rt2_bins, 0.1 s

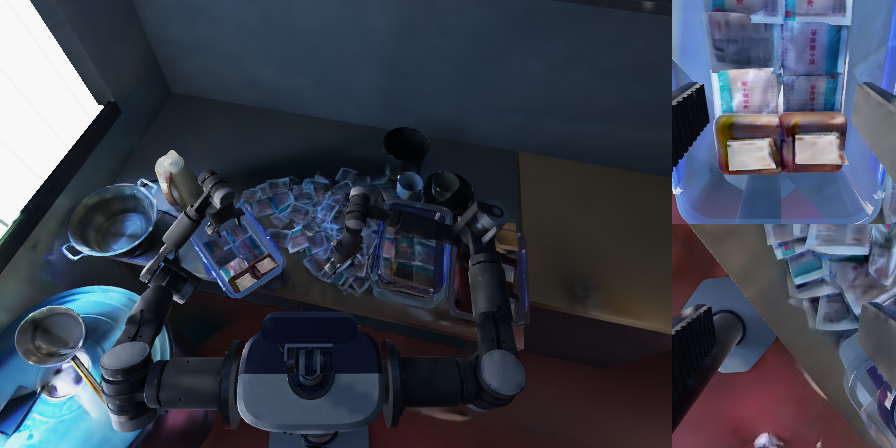R 411 -80 238, 8 7 -99, 65 -76 0, 73. L 567 327 208, 7 4 -100, 61 -79 1, 73. Camera -128 -27 1410, 51 -3 -86, -1 -100 2

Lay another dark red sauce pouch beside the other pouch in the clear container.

0 128 128 128 128 128 128 0 128 128 128 127 128 128 0
